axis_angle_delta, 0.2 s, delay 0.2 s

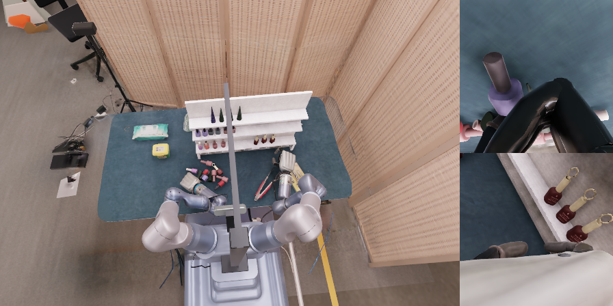R 439 -247 110, 62 60 -51, 78 -41 46, 21, tips -11 94 114, -30 115 140, -36 77 107, -45 70 82, -59 66 70. L 356 184 8, 45 -30 -84, 58 82 2, 13, tips -1 93 110, 17 111 142, 21 79 91, 37 76 80, 50 77 62. Camera -143 14 1289, 46 -1 -89, -4 -100 0

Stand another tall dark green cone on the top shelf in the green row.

right position: 0.0 0.0 0.0; gripper: 2.8; thumb: 0.0 0.0 -0.1; index: 0.0 -0.1 0.0; little: 0.0 0.0 0.0
left position: 0.9 -1.7 7.4; rotation: 0.76 0.17 -0.63 9.9; gripper: 0.0; thumb: 0.0 0.0 0.0
